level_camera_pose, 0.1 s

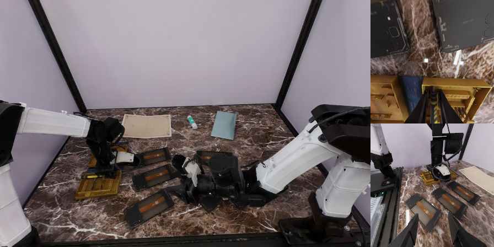R -46 499 329, -90 31 30, 31 0 95, 52. L -290 604 435, 4 100 1, 15 0 -99, 16. Camera 622, -1 63 78, 100 1 0
R488625332410531530531500595052 L428651359504600501515500401016

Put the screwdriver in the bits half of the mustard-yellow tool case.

L428646359505600504515503401015
